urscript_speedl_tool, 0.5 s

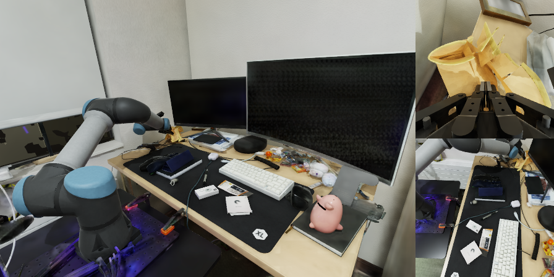R -294 461 1426, 61 70 38, 78 -42 -46, 1. Camera 506, -2 34 94, 100 6 0

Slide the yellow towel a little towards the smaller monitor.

speedl(in_tool([0.001, 0.007, 0.007, -0.06, 0.04, -0.05]), a=5)
rq_move(255)
